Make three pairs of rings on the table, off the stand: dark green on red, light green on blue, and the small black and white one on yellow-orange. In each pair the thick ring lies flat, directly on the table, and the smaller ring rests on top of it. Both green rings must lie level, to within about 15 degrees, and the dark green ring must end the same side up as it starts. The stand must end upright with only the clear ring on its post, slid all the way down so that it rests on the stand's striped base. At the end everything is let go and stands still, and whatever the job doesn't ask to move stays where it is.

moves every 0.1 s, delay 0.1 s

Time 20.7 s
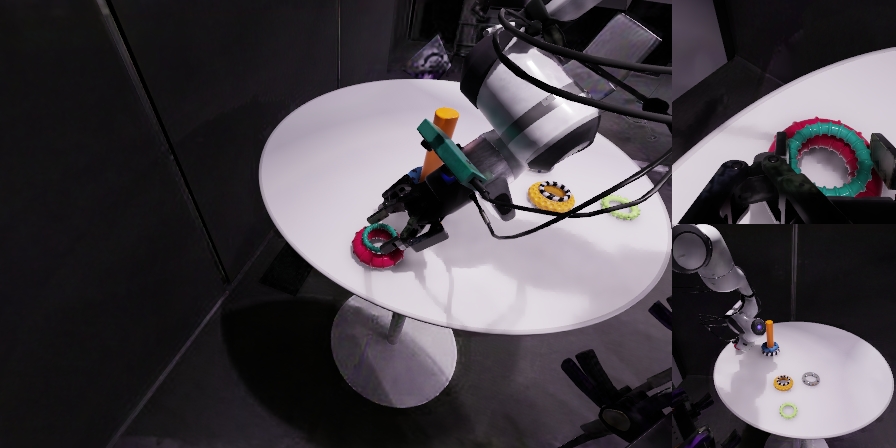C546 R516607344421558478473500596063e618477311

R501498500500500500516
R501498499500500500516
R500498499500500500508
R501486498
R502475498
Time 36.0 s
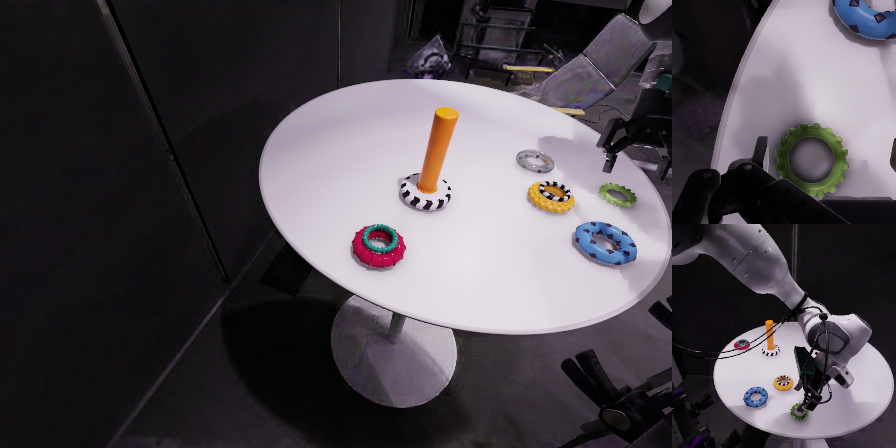C546 R648605381488587452403501526088e641476317

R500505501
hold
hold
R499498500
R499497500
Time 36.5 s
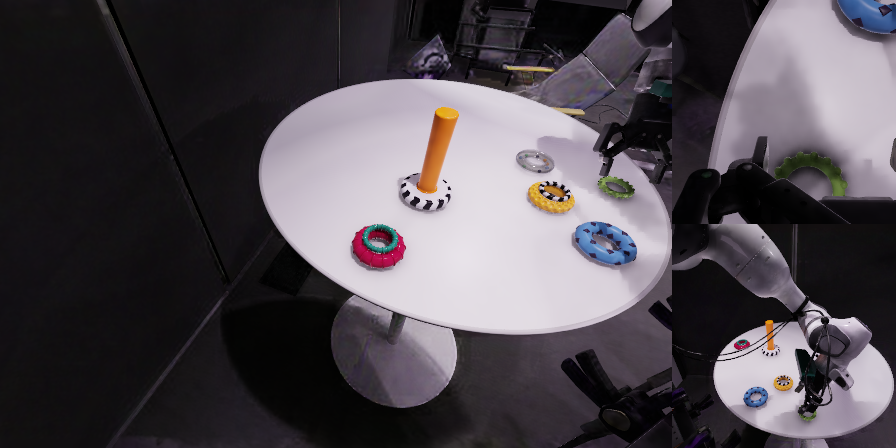C546 R648607381488586451403502526088e641478318

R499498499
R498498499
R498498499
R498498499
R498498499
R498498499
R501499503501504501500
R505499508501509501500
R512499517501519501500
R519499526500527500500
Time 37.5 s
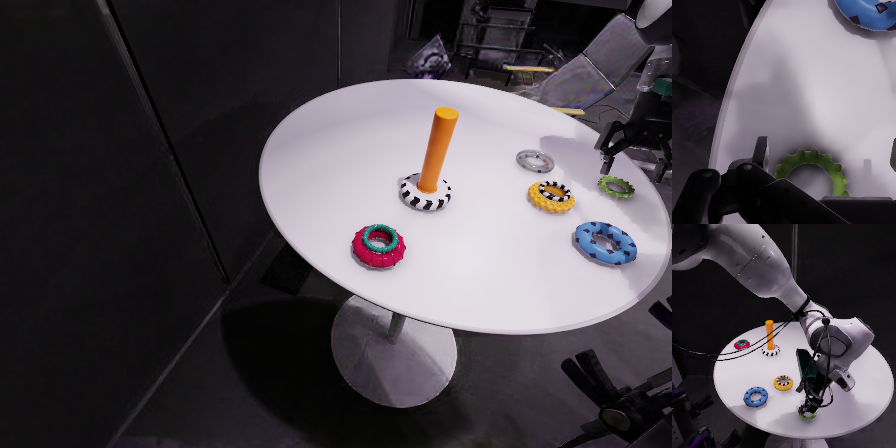C546 R649607382485587452404500529088e643478319

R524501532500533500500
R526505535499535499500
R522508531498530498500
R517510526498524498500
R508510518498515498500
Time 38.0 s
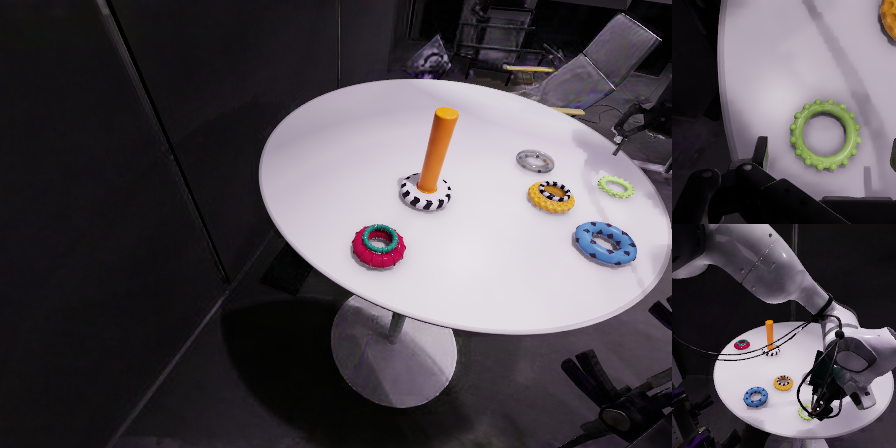C546 R657604392467587462422498562088e651481320

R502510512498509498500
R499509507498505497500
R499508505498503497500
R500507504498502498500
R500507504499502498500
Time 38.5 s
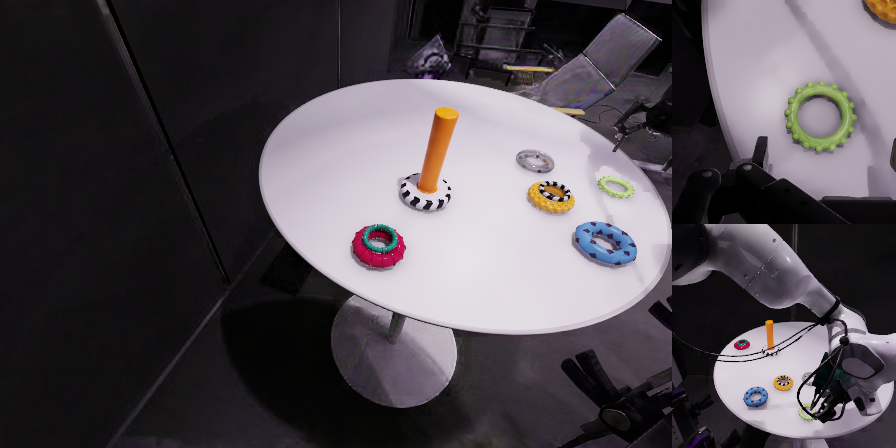C546 R658605395464586465428498569088e653483321

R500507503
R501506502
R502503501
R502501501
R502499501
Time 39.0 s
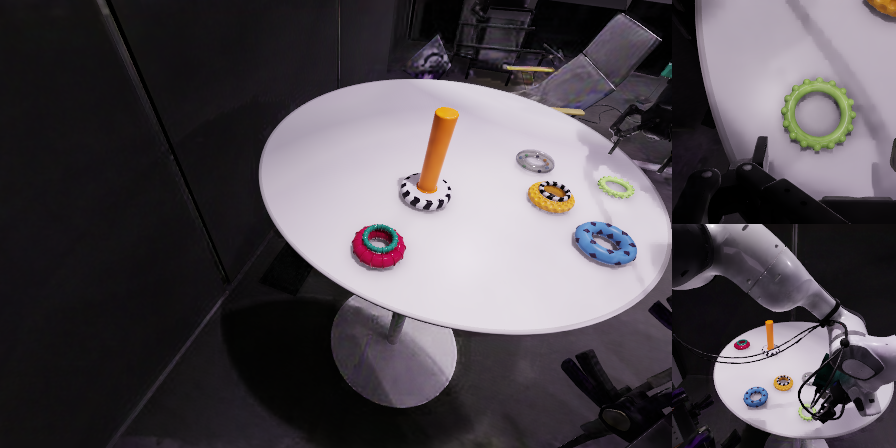C546 R658607395465586464429500570088e653485322

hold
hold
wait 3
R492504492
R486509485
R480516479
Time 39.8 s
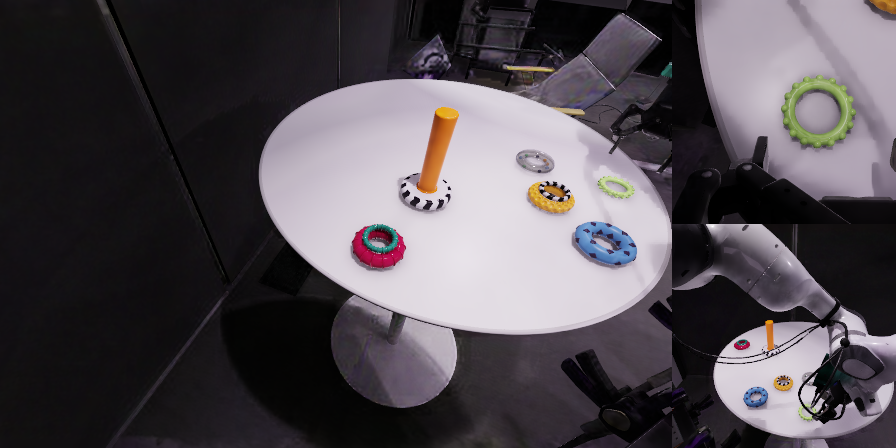C546 R658607395465586464429500570088e652485322

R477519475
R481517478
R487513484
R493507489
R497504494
